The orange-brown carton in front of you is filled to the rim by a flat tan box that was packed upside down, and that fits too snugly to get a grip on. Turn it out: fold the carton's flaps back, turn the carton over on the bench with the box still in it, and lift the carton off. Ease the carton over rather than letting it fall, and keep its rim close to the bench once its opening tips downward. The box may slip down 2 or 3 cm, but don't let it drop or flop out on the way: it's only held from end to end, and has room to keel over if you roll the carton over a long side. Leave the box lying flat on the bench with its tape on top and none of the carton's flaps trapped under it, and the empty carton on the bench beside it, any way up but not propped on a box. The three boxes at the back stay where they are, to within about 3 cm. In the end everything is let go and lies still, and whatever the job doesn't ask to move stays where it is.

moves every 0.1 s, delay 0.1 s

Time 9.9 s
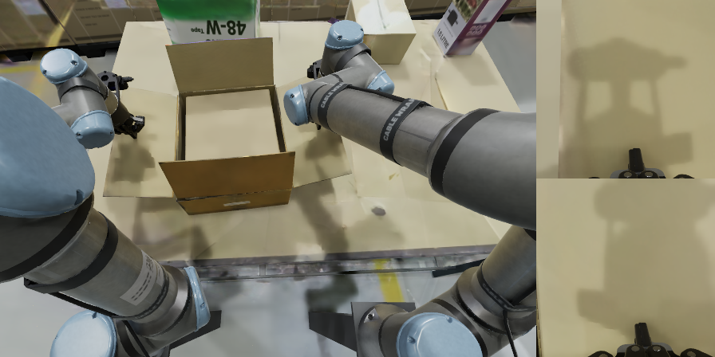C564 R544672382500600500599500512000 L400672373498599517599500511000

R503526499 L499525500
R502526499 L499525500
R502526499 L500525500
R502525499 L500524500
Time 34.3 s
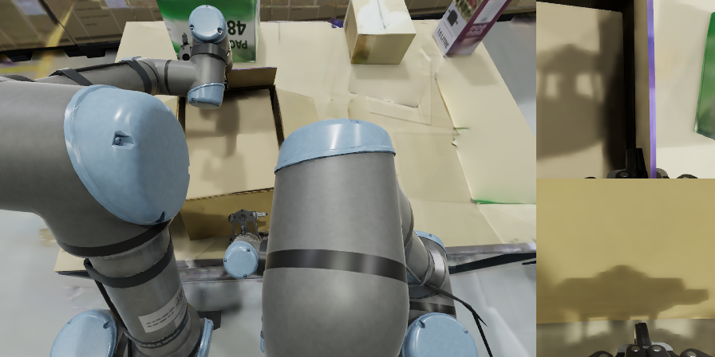C564 R491720308503590542599491511000 L468655418495589546490454588004

R500502504504500501500 L501486494
R500500501 L501484493497500500495
R501499499 L501483493495500500495
R501499497 L501480492494500499495
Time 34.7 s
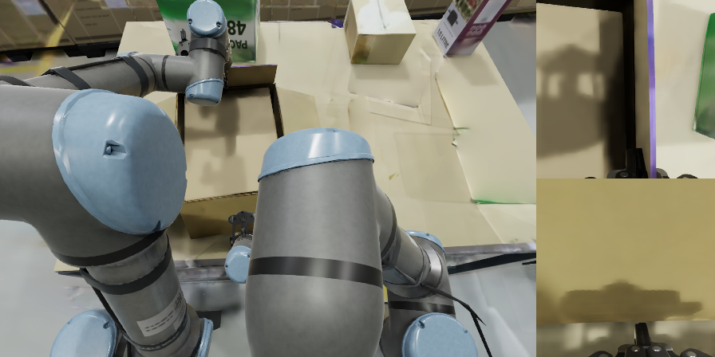C564 R491720308503589545599492511000 L468652416495589545490455589004

R501498497 L502478492493500499495
R500498497 L502481494494500499495
R500497497 L501480494493500499495
R500496497 L501479495492500499495
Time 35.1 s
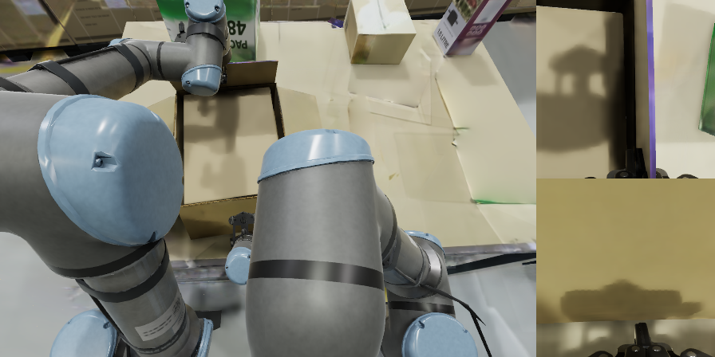C564 R491720308503589545599492511000 L469648415495591540490459591004

R501496496 L501478495490500499495
R501495496 L501476495489500498495
R501495496 L500477495489500498495
R501485491 L501467491484500498495
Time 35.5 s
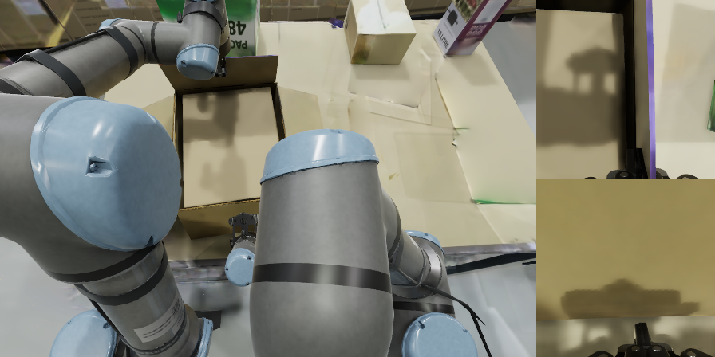C564 R491719307503589545599492511000 L469643414496594533490467594004

R502474486 L501458488479500497495
R502470486500500500536 L501462489481500497495
R503470487499500500536 L501470490483500498495
R504472490499500500536 L501479492488500498495
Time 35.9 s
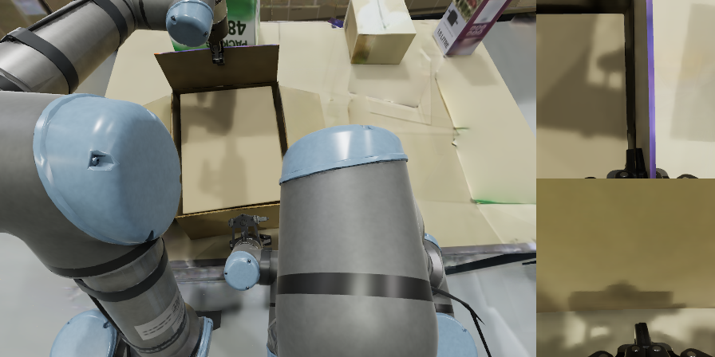C564 R491713304503589545599492511000 L469633411498598517489483598004

R504474491498500500536 L500485494491500499495
R505476492498500500523 L500488495492500499495
R505476492498500500507 L500490496493500499495
R505476492 L500491496494500499495
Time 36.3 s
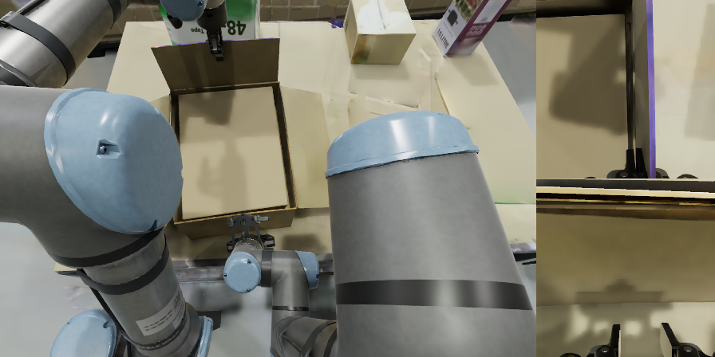C564 R492707302503590544599492511036 L470629409499600509489490599004

R504479493498500500500 L500492497495500499495
R505479494497500500500 L500494498496500499495
R505479495496500500500 L500495498496500500495
R506478496496500501500 L500497498497500500495
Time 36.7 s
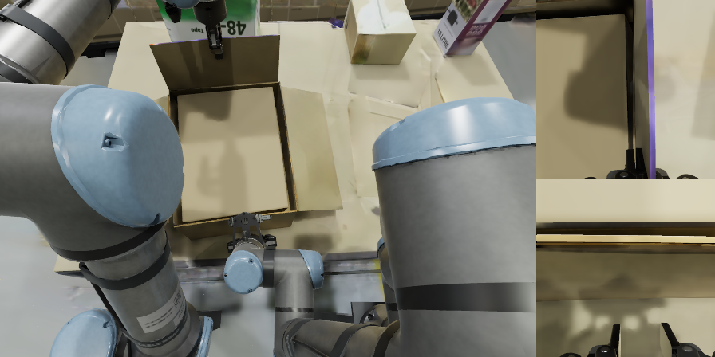C564 R493702300503591542599492511036 L470627408500600505489495599004

R507478497496500501500 L500497498497500500495
R507477497496500501500 L500498499
R508477497495500500500 L500498499497500500495
R508477497495500500500 L500498499
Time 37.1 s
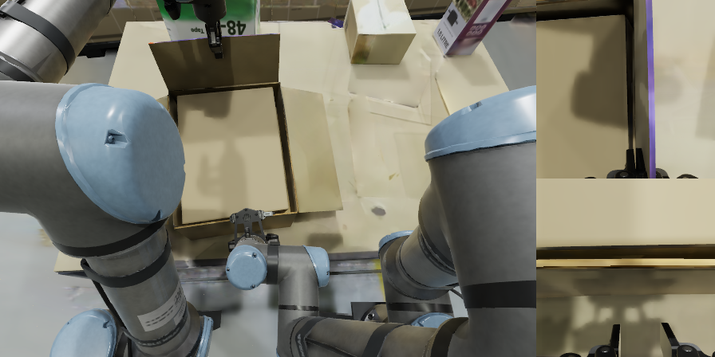C564 R495696299502592539599493511036 L470626408499600503489497599004

R508477497495500500500 L500498499497500499495
R507476497495500501500 L500498498
R506476497496500501500 L500498498497500499495
R506476497496500501500 L500497499
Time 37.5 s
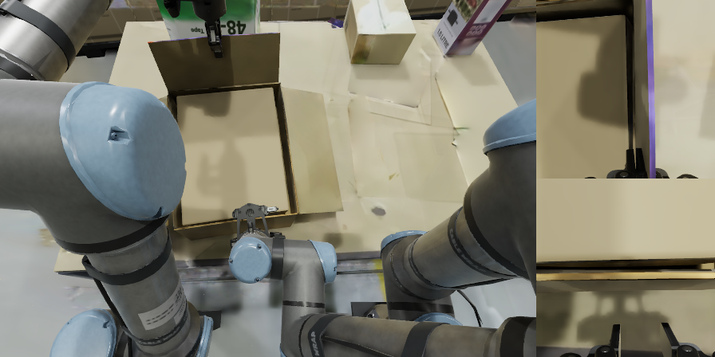C564 R497692299502593535599494512036 L470625407500600501489499599004

R506476496496500501500 L500497499
R506476496495500501500 L500497499497500500495
R506476496495501501500 L500498499
R506476497495501501500 L500498499
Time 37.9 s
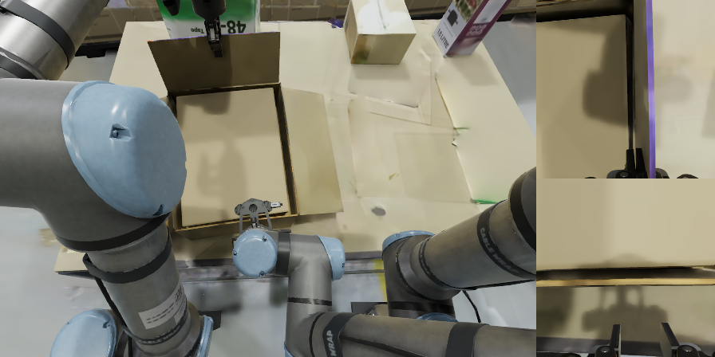C564 R499685298501595532599495512036 L470624407500600499489501599004

R506476497495501501500 L500498499497500500495
R506476497495500500500 L500498498
R506475497495500500500 L500498498497500499495
R506475497496500500500 L500498498
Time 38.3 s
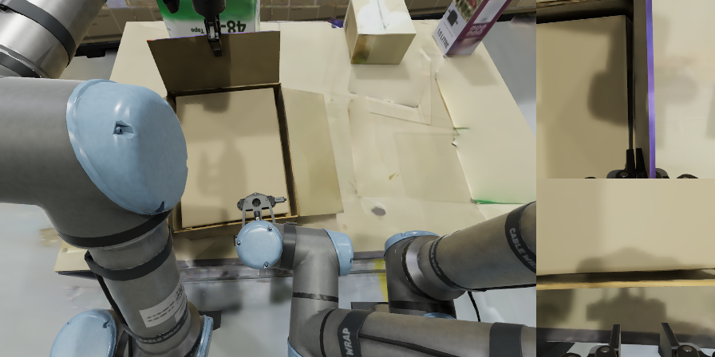C564 R500680297501596527599496511036 L470624406500600497489503599004

R506475497496500501500 L500498499497500499495
R506476497496500501500 L500498499
R507476497495500501500 L500497499
R507476497495500501500 L500497499497500500495
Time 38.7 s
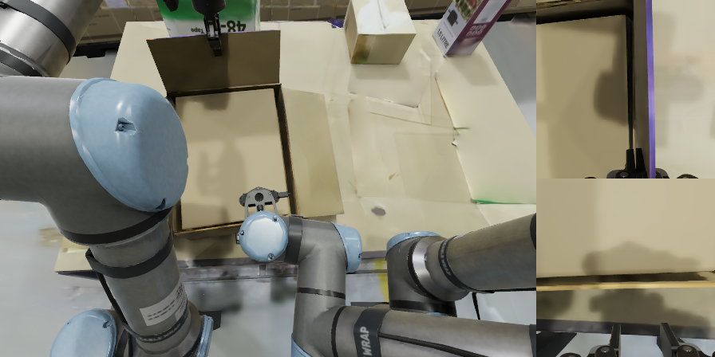C564 R502674296501597524599496512036 L470623406501600495489505599004

R507476497495500501500 L500497499
R506476497495501501500 L500497499
R506476497496501501500 L500498498497500500495
R507476497496501501500 L500498498
